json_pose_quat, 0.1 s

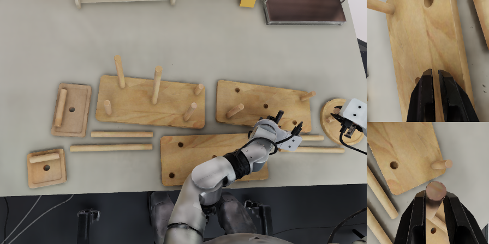R 348 -304 132, 53 20 -82, 81 -40 42, 14. L 351 -172 26, 53 -52 -66, -68 20 -70, 4. Camera 146 204 704, 26 -15 -95, 0 -99 16
{"right": {"position": [0.348, -0.304, 0.132], "rotation": [0.071, 0.785, 0.543, 0.288], "gripper": 0.014}, "left": {"position": [0.351, -0.172, 0.026], "rotation": [0.092, -0.492, 0.768, -0.400], "gripper": 0.004}}

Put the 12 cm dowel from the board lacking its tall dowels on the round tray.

{"right": {"position": [0.346, -0.324, 0.126], "rotation": [0.143, 0.761, 0.586, 0.238], "gripper": 0.000}, "left": {"position": [0.350, -0.170, 0.023], "rotation": [0.094, -0.488, 0.769, -0.403], "gripper": 0.005}}
